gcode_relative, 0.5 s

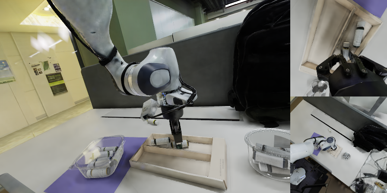R 587 -153 19, 0 0 -100, 91 41 0, 23. Camera 154 -334 341, 82 52 -24, 48 -85 -22

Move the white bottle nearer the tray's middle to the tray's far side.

G91 G1 X-0.1 Y-0.1 Z-0.2 A-0.1 B-0.2 C0.1 S35.9
